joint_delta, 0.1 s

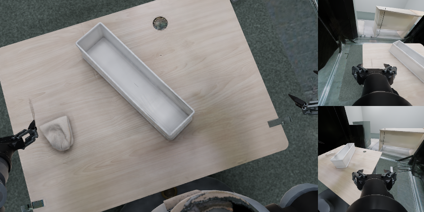R joints -117 57 83 115 33 -18 -50, 297 -434 155, 75 33 -57, 40 -92 0, 101. L joints 114 -13 -63 -122 -91 28 -19, 435 350 141, 65 -16 -75, -12 -99 10, 101. Camera 117 43 1212, 22 -7 -97, -31 -95 0

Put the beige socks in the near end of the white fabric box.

L523594485518374486423500
